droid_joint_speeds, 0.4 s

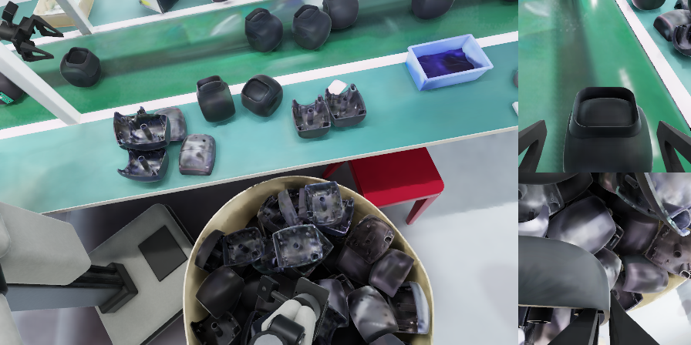R joints -36 82 -36 -79 -33 -33 -42, 445 -532 46, 33 -9 -94, 85 47 26, 7. L joints -26 107 -61 -74 92 -39 -78, 311 546 145, 66 -61 -45, -68 -74 1, 90. Camera 408 -480 752, 18 36 -92, 77 -63 -10

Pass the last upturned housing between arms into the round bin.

[0.14, -0.15, 0.13, 0.19, -0.41, 0.13, 0.27, 1.00, 0.00, 0.00, 0.00, 0.00, 0.00, 0.00, 0.00, 0.00]
